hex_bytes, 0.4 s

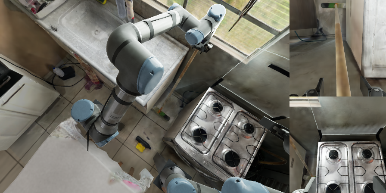R 437 481 24, 30 87 39, 80 -1 -61, 87. L 348 810 553, 8 100 5, -79 3 62, 60. Camera 1821, 0 96 27, 100 0 0

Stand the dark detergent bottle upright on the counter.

80080080080080080000D8E57FE753800806800000
